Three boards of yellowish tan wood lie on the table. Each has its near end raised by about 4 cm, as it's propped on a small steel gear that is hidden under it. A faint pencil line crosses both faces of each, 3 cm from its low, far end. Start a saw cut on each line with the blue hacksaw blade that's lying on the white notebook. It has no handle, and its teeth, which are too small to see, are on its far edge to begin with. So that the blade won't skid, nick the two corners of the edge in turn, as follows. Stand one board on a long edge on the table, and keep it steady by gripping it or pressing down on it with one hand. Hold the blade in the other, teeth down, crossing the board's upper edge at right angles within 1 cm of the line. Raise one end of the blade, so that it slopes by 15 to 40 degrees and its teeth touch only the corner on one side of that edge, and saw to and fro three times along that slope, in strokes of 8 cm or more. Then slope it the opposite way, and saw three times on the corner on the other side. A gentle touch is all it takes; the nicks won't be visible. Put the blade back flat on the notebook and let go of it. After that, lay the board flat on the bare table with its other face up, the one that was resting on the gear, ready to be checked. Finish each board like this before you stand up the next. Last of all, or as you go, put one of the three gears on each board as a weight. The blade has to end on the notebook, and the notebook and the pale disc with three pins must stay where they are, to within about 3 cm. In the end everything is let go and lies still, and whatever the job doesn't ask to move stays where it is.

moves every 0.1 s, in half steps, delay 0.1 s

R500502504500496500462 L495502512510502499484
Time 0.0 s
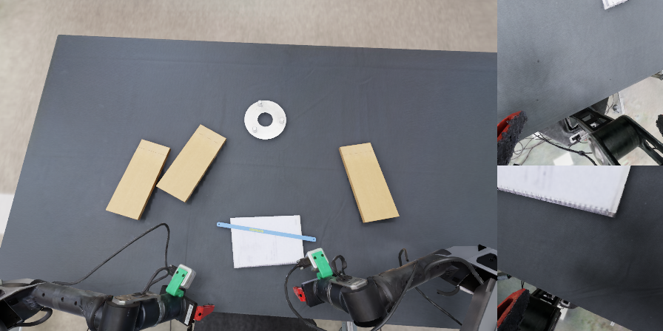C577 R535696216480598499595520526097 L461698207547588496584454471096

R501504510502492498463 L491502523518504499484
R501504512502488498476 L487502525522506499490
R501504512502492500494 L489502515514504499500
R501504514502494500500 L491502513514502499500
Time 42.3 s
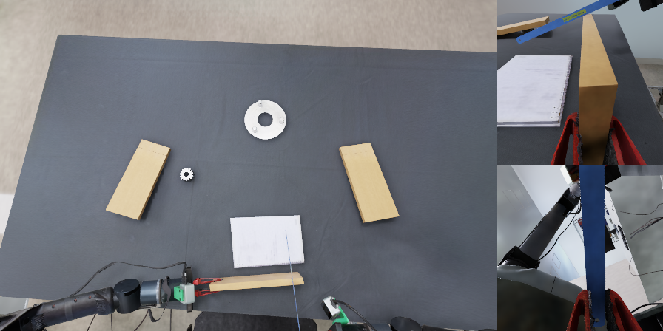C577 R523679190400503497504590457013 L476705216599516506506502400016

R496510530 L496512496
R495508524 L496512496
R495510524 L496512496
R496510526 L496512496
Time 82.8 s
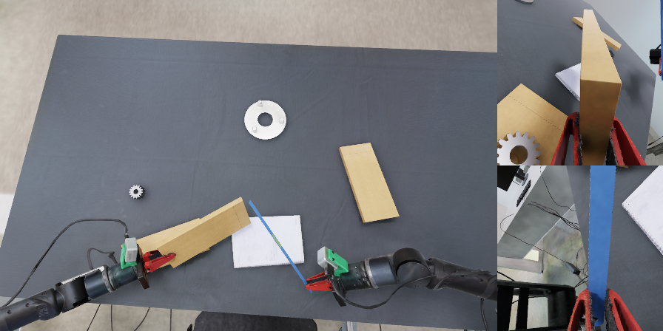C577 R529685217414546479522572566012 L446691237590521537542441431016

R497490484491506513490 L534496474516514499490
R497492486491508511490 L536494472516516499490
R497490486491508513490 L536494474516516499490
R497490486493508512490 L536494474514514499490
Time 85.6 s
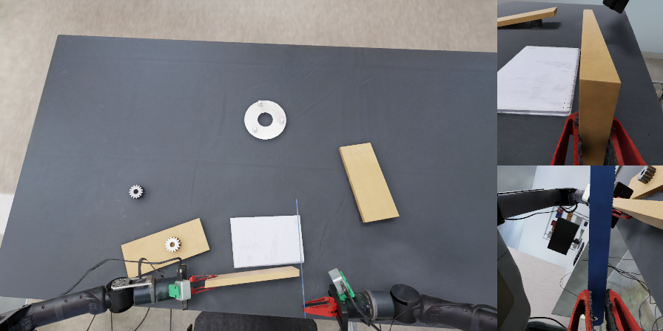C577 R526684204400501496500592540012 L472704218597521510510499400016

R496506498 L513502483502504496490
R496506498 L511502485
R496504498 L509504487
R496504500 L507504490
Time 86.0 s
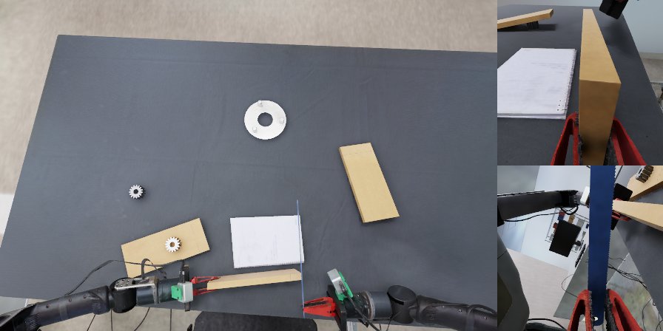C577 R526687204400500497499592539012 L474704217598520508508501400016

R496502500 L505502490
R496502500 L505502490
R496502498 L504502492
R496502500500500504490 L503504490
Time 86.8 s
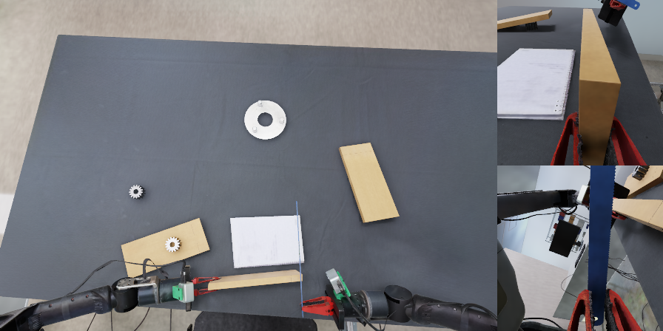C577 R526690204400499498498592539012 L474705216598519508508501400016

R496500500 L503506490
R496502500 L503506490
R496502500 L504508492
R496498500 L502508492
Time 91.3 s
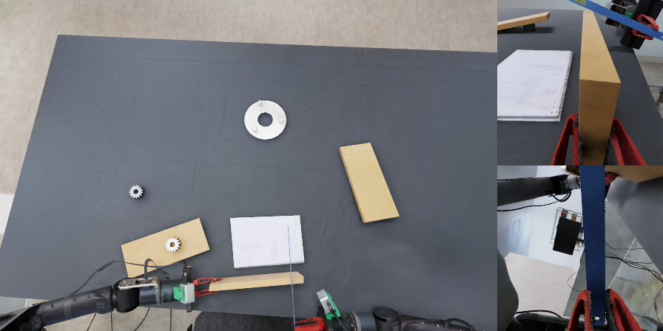C577 R523702188400500497499596528012 L475706216598518507507500400016

R502500500 L498506498
R501496518 L498506498
R501496518 L498506498
R501496522504500500500 L498506498
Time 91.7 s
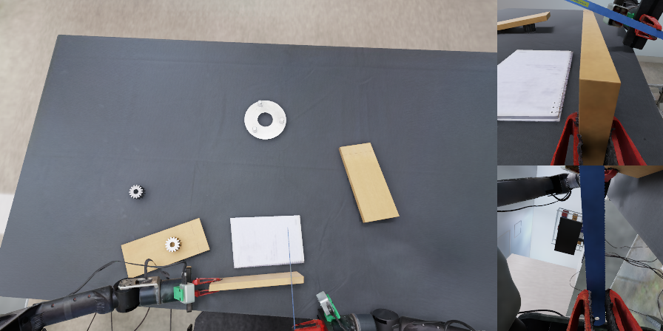C577 R522701188400500497499596526013 L475706216598518507507500400016

R502494526 L498506498
R500492530 L498506498
R500492532502498500500 L498506498
R498492530 L498506498
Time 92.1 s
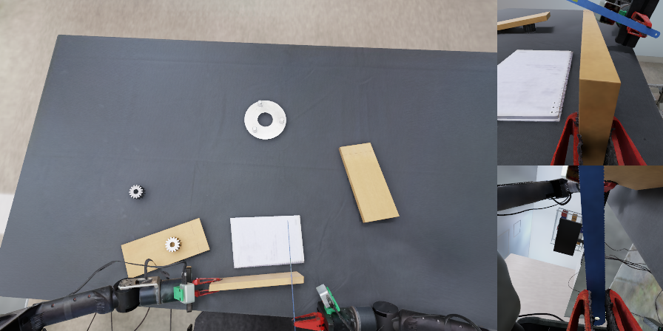C577 R522700193400499497499596527013 L475706216598518507507500400016

R498492532504500500500 L498506498
R499494524 L498506498
R499494524504500500500 L498506498
R500492526 L498506498
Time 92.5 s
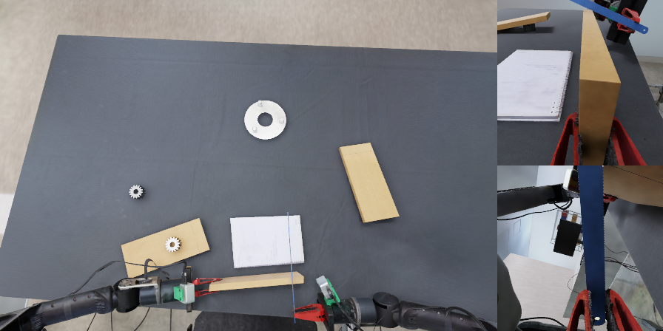C577 R522698198400499497498596529013 L475706216598518507507500400016

R498490530502500502500 L498506498
R498490530 L498506498
R498490530502498502500 L498506498
R498490530 L498506498
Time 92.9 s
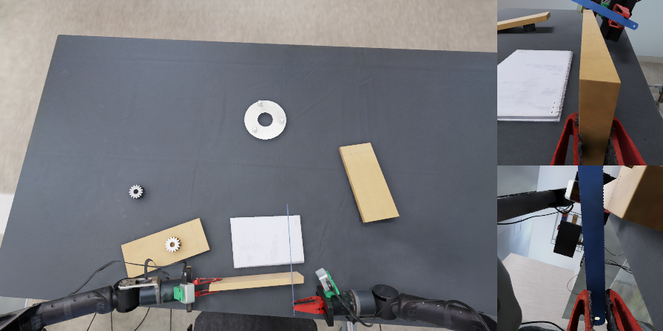C577 R522697203400498497498595530013 L475706216598518507507500400016

R497494524 L498506498
R499494524504500500500 L498506498
R500492526 L498506498
R499494520 L498506498
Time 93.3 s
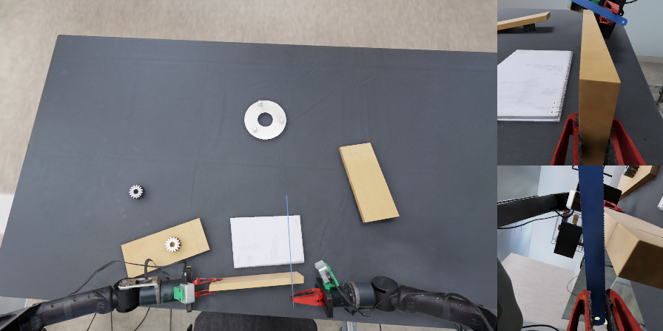C577 R521695209400498496497595531013 L475706216598518507507500400016

R502502498 L498506498
R503512480498500498500 L498506498
R505512478 L498506498
R504512474496500498500 L498506498
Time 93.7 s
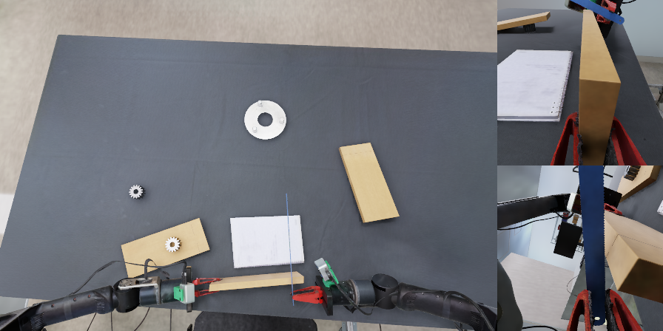C577 R521695208400498496497595531013 L475706216598518507507500400016

R504512470496500498500 L498506498
R504514466494500498500 L498506498
R506516466494500496500 L498506498
R506516466496500496500 L498506498
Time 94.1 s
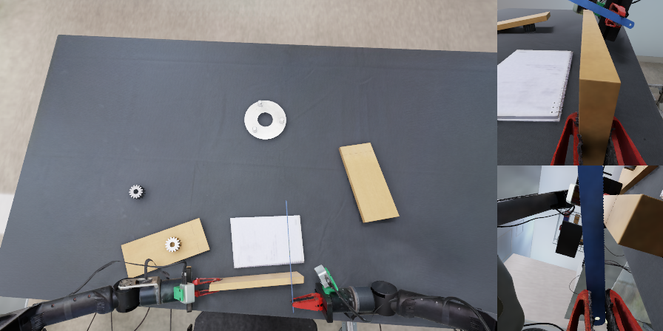C577 R521697204400498496497596529013 L475706216598518507507500400016

R506516466496502496500 L498506498
R506512472 L498506498
R506512472 L498506498
R506510470496500496500 L498506498
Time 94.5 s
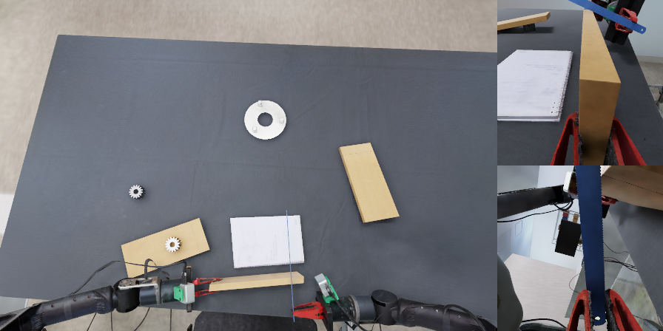C577 R522699198400499497498596528013 L475706216598518507507500400016

R506512466494500496500 L498506498
R506512466494500496500 L498506498
R506512466 L498506498
R506512466 L498506498
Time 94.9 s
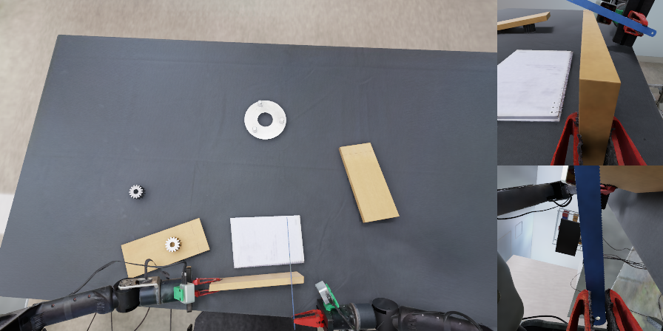C577 R522700193400499497499597525013 L475706216598518507507500400016

R506510472496500498500 L498506498
R506510472 L498506498
R506510470496500498500 L498506498
R505508476 L498506498
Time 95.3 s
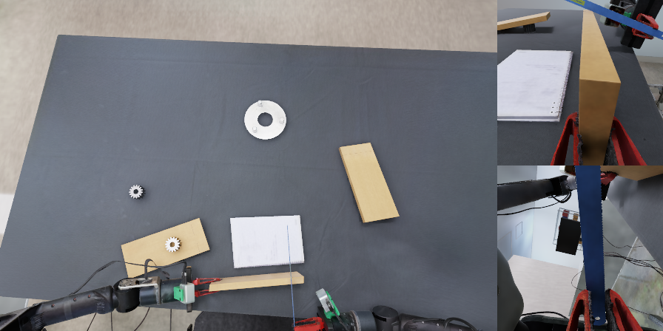C577 R522701188400499497499597523013 L475706216598518507507500400016

R504502498 L498506498
R503498518 L498506498
R503496518 L498506498
R501496524504500498500 L498506498
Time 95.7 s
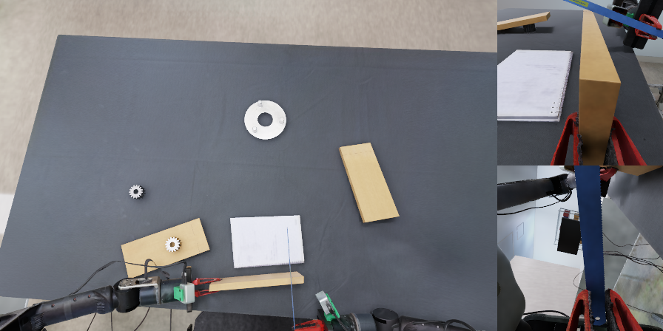C577 R522701188400499497499598522013 L475706216598518507507500400016

R502496526 L498506498
R500494530504500500500 L498506498
R500492530 L498506498
R500492530 L498506498
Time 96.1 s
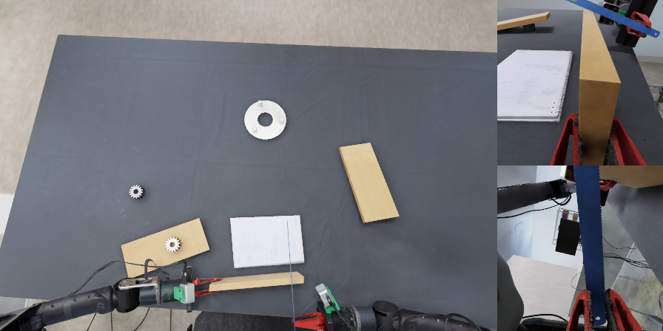C577 R522700193400500497499597524013 L475706216598518507507500400016

R500494532502500500500 L498506498
R499496524 L498506498
R499494524504500500500 L498506498
R498492526 L498506498
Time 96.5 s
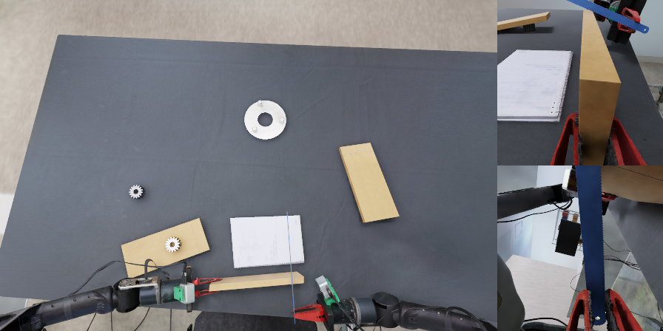C577 R522698198400499496498597526013 L475706216598518507507500400016

R498490530 L498506498
R498490530502500502500 L498506498
R498492532 L498506498
R498492532502500500500 L498506498
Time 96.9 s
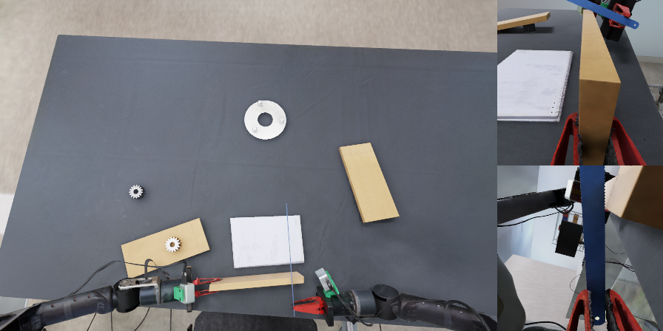C577 R522696204400498496497596527013 L475706216598518507507500400016

R500494526 L498506498
R502494526 L498506498
R500494528502500500500 L498506498
R499496522 L498506498
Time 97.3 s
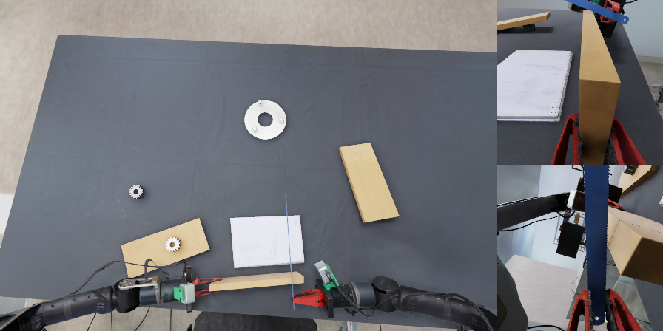C577 R521694208400498496497596528013 L475706216598518507507500400016

R502506500 L498506498
R505512482496500498500 L498506498
R505514478 L498506498
R504516474 L498506498
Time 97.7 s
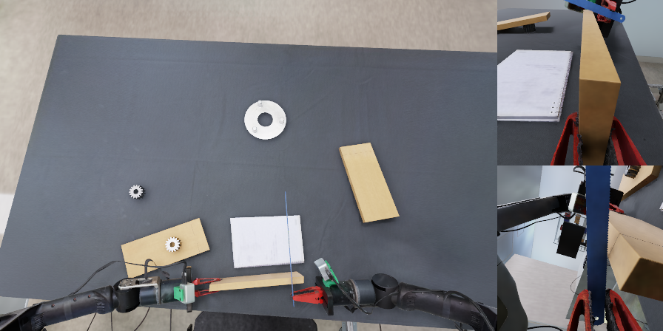C577 R521694208400497496496596528012 L475706216598518507507500400016

R504516472496502496500 L498506498
R504518468494502494500 L498506498
R504518466494502494500 L498506498
R508518465494500496500 L498506498
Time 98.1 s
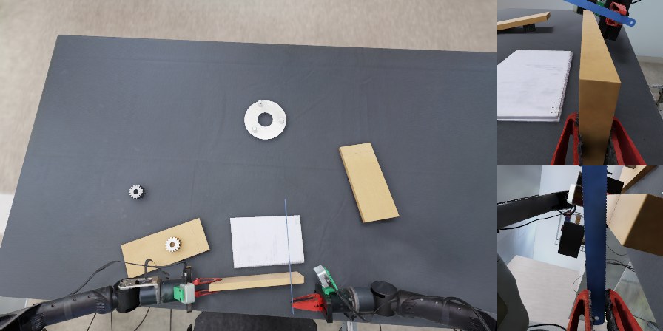C577 R521696203400497496496597526013 L475706216598518507507500400016

R508516465494500496500 L498506498
R506514474 L498506498
R506516474 L498506498
R506516470496502496500 L498506498
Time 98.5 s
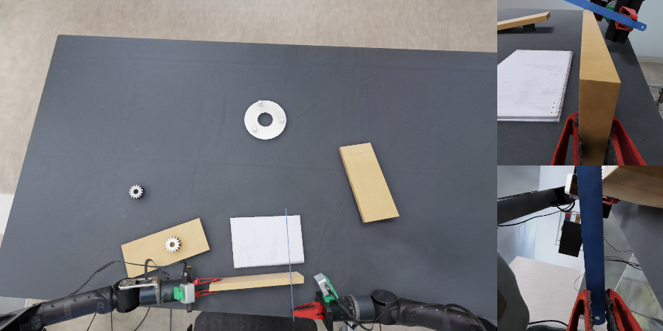C577 R521698198400498496497597523013 L475706216598518507507500400016

R508514463494502496500 L498506498
R508514463494500496500 L498506498
R508514465496500496500 L498506498
R506514468496500496500 L498506498
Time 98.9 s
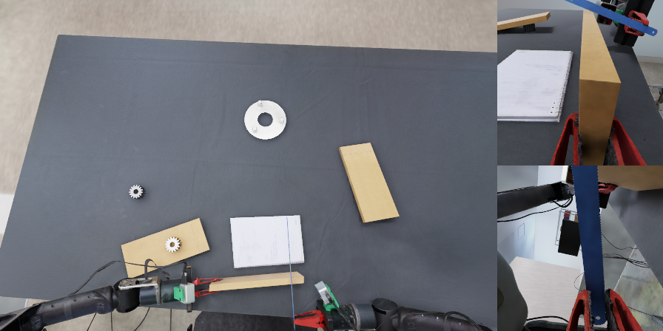C577 R522700193400499497498598522013 L475706216598518507507500400016

R506512474 L498506498
R506512472 L498506498
R506512468496502496500 L498506498
R505508476 L498506498
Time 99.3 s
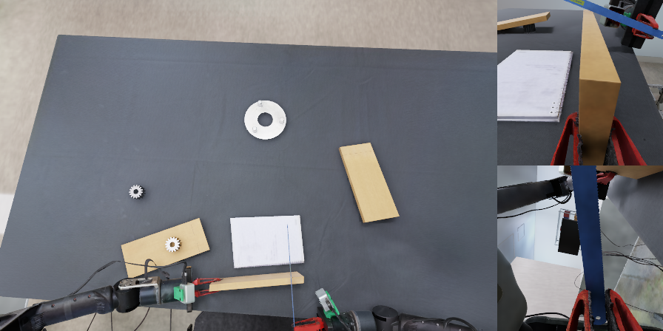C577 R522701187400500497499598521013 L475706216598518507507500400016

R504502498 L498506498
R503498518500500498500 L498506498
R503498520 L498506498
R501496524 L498506498
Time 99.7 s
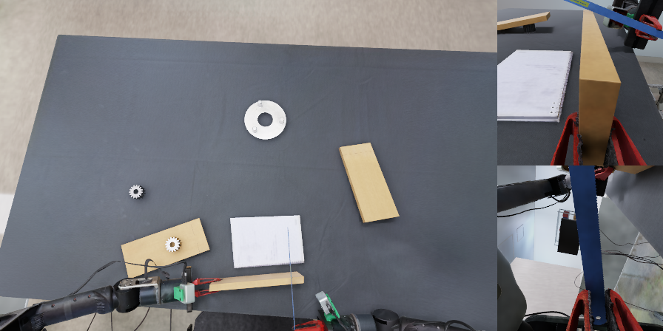C577 R522701188400500497499598520013 L475706216598518507507500400016

R502494526502500500500 L498506498
R500494532 L498506498
R500494532504500500500 L498506498
R500492532 L498506498
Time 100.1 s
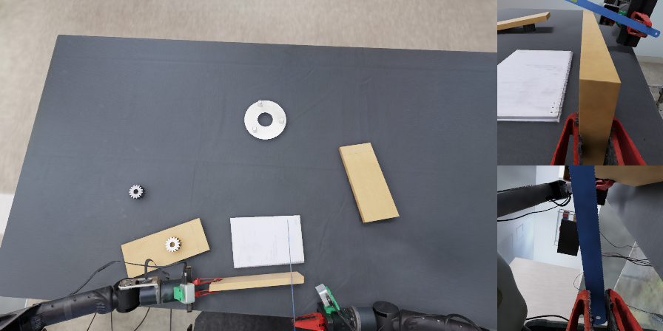C577 R522700193400500497499598521013 L475706216598517507507500400016

R500492530502498500500 L498506498
R499494524 L498506498
R499494524504500500500 L498506498
R498494526 L498506498
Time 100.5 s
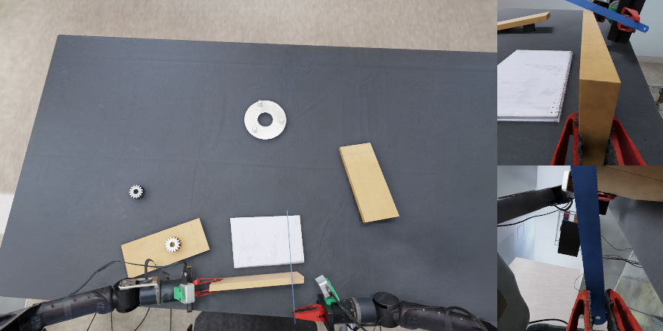C577 R522698198400499496498598522013 L475706216598517507507500400016

R498492530 L498506498
R498492532502500500500 L498506498
R500492532 L498506498
R500494532504500502500 L498506498
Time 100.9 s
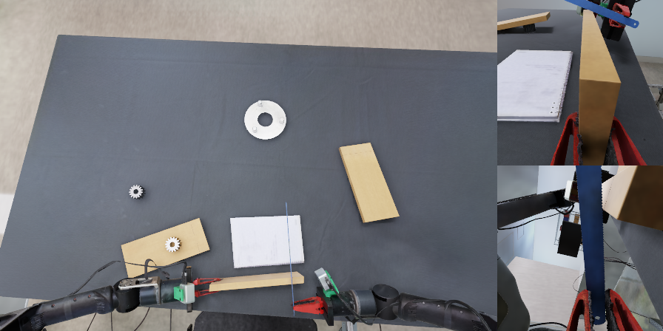C577 R522696203400499496498597524013 L475706216598517507507500400016

R500496526 L498506498
R500496526 L498506498
R500494528 L498506498
R499496522 L498506498
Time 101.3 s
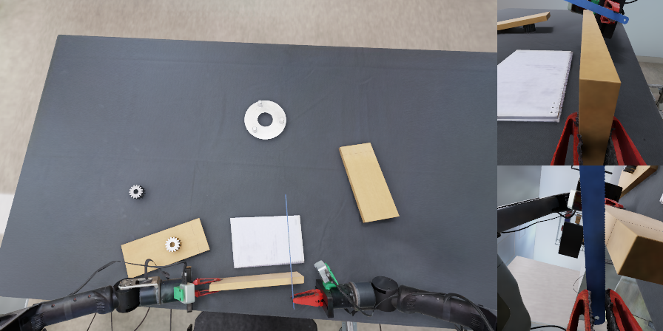C577 R521694208400497496496597525013 L475706216598517507507500400016

R501500510 L498506498
R500504502 L498506498
R502492496 L498506498
R504480492496500498500 L498506498
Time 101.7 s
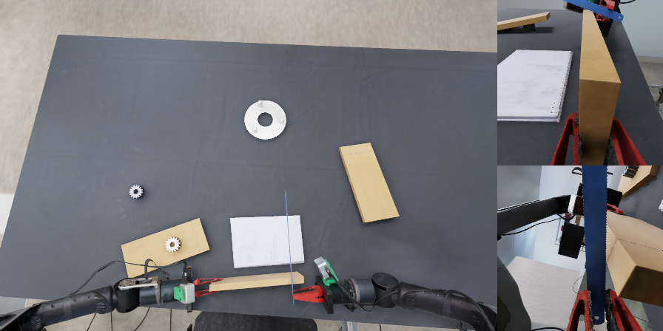C577 R521694209400498496497597526013 L475706216598517507507500400016

R505474490488500497500 L498506498
R510474493482500497500 L498506498
R510478497472500496500 L498506498
R508480500464500494500 L498506498
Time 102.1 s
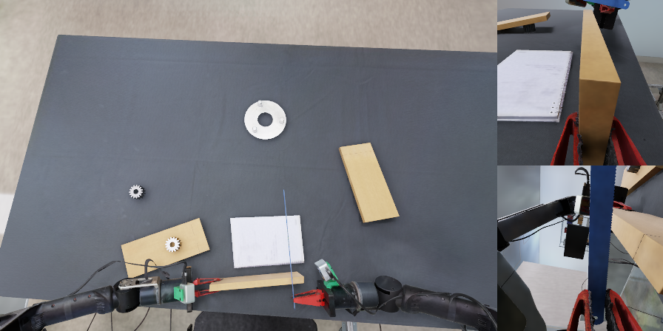C577 R521688208400498496498599510012 L475706216598517507507500400016

R508482502464500494500 L498506498
R508480502464500496500 L498506498
R506480502462500494500 L498506498
R506480500462500494500 L498506498
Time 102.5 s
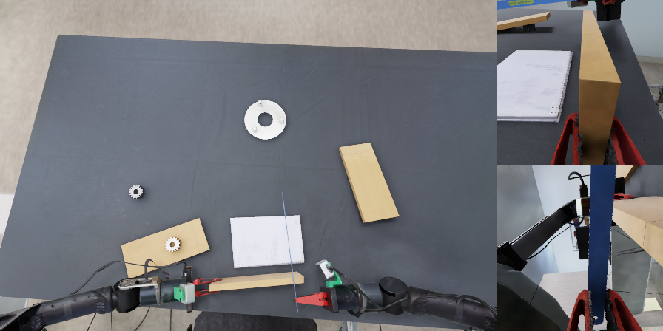C577 R522685208400499496500599485012 L475706216598517507507500400016

R508480500464500496500 L498506498
R508482502464500496500 L498506498
R506490502480500495500 L498506498
R504496500 L498506498
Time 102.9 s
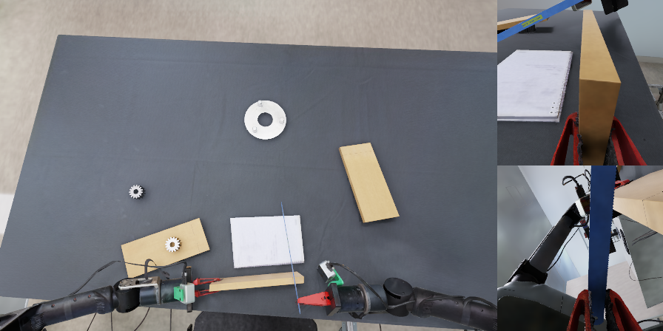C577 R523681208400500496502591460012 L475706216598517507507500400016

L498506498
L498506498
L498506498
L498506498
L498506498
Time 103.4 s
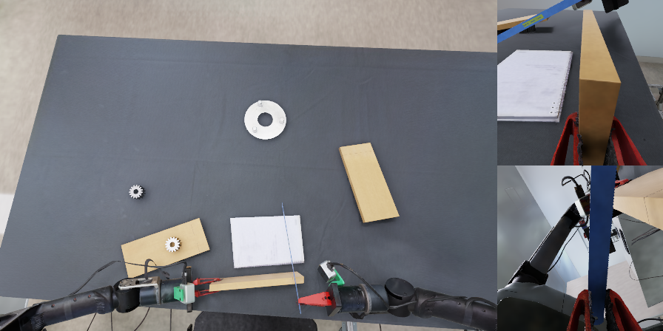C577 R523681208400501496503591459012 L475706216598517507507500400016

L498506498
L498506498
L498506498
R492510498500502500500 L498506498
R484518495 L498506498
R488514493 L498506498
R491516491 L498506498
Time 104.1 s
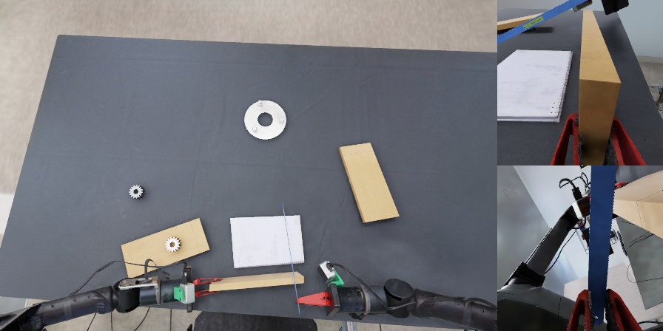C577 R522682208400502496504592460012 L475706216598517507507500400016

R497522490 L498506498
R498520492 L498506498
R498510494 L498506498
R501504484 L498506498
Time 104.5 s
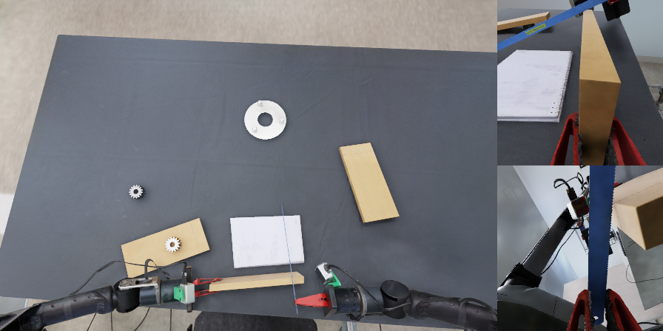C577 R522685207400502497504592460012 L475706216598517507507500400016

R502498474498502498500 L498506498
R503498478 L498506498
R505496476 L498506500
R502496474 L496506500
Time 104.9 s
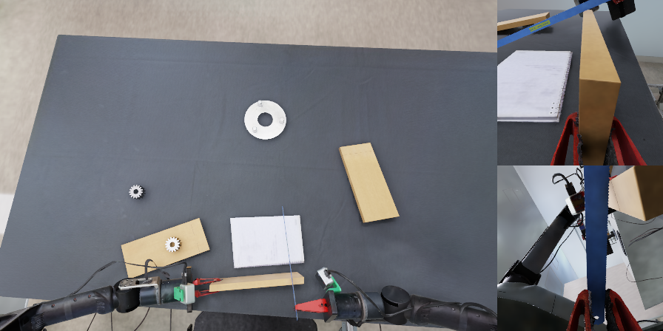C577 R522685203400503497504592460013 L475706215598517507507501400016

R502492468 L496506500
R504492468 L498506500
R504490468 L496506500
R504490470 L498506498
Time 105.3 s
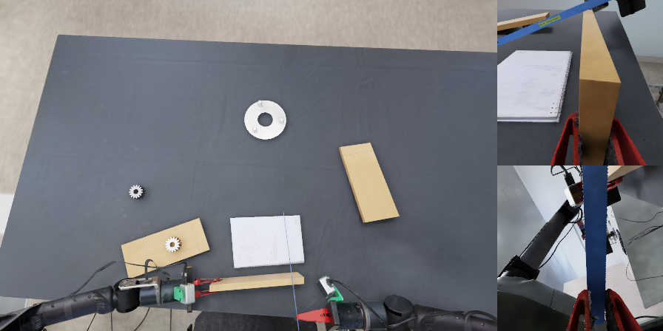C577 R522683198400503497504592460013 L475706215598517507507501400016

R502492474 L498506500
R502494474 L496506500
R504492470496500500500 L496506500
R504490468 L498506500
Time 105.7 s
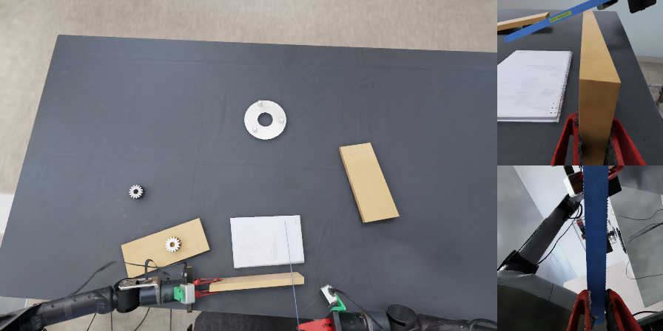C577 R522681193400502497504591460013 L475706215598517507507501400016

R504490468 L498506500
R502492468 L498506500
R502492468 L496506500
R502492474 L496506500
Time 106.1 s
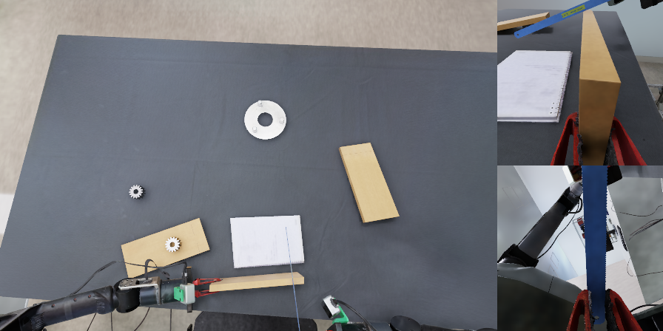C577 R523679187400502497503591460013 L475706215598517507507501400016

R502490474 L498506500
R502490472 L498506500
R503492478 L498504500
R500500502 L498504500
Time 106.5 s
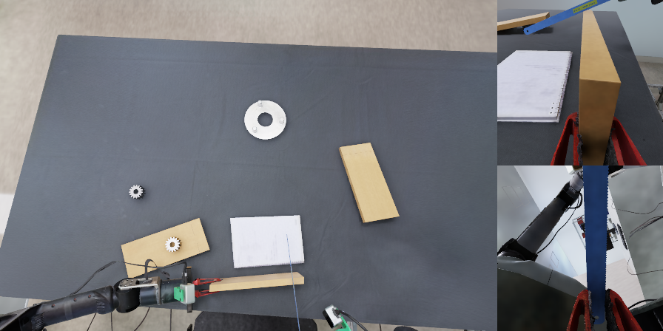C577 R523677183400502497503591460013 L475706215598517507507501400016

R497508520 L496506500
R497508520 L496506500
R497510522 L498506500
R496510526 L498504500
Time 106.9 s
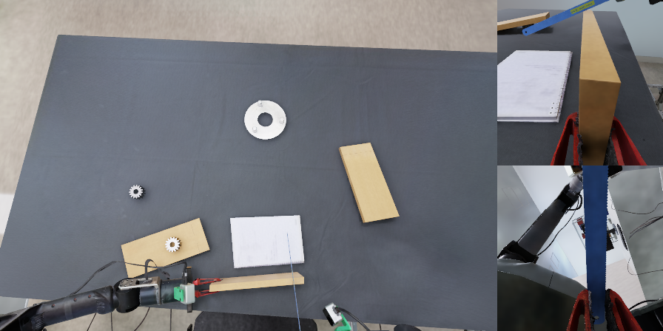C577 R523677186400503497504591458013 L475706215598517507507500400016

R496514530 L498504500
R496512530 L496506500
R496512530 L496506500
R496512530 L498506500
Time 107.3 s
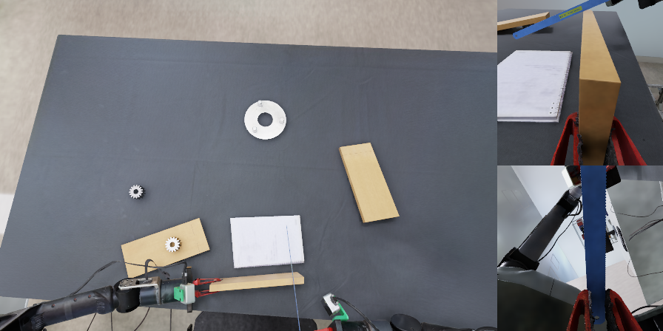C577 R523680191400503497504591458013 L475706215598517507507500400016

R496510526 L498504500
R496510526 L496504500
R496510528 L498504500
R496512530 L498506500
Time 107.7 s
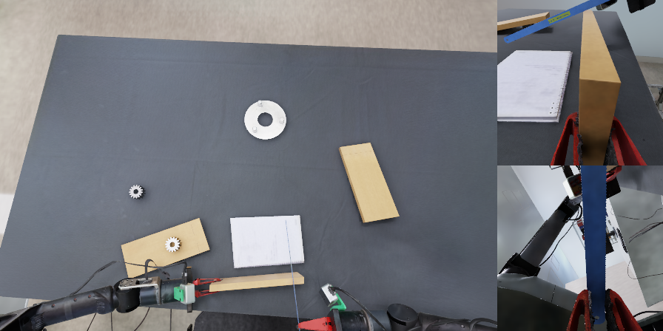C577 R522682196400503497504591458013 L475706215598517507507500400016

R496512530 L498504500
R496512530 L496504500
R496512530 L498504500
R496510526 L498506500
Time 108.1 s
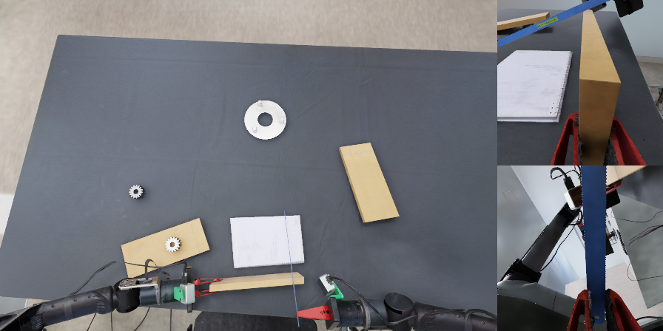C577 R522684202400503497504591458013 L475706215598517507507500400016

R496512526 L496506500
R498514526 L498504500
R497510520 L498504500
R500502498 L496504500
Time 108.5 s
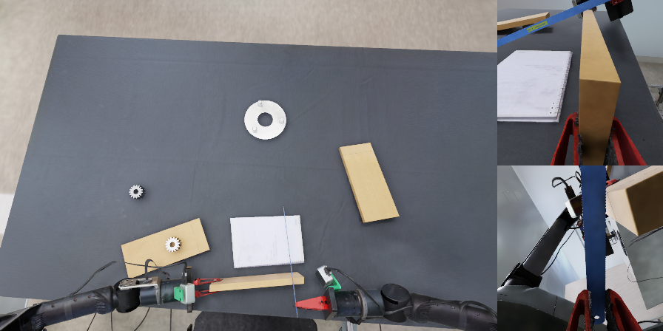C577 R522686206400503497504591459013 L475706215598517507507500400016

R501496480 L498504500
R503498480 L498504500
R503496476 L496504500
R504494472496500500500 L496504500
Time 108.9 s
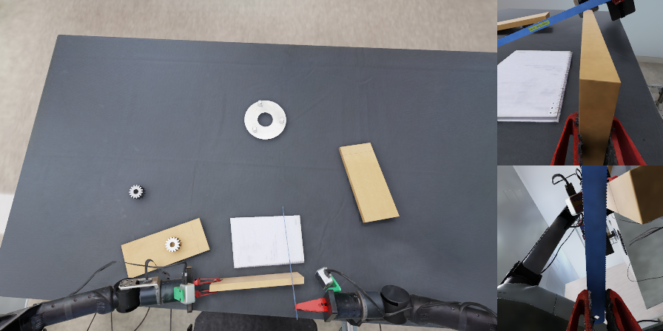C577 R522685203400502497503591459013 L475706215598517507507500400016

R504492468 L498504500
R504492468 L498504500
R504492468 L498504500
R504492468 L498504500
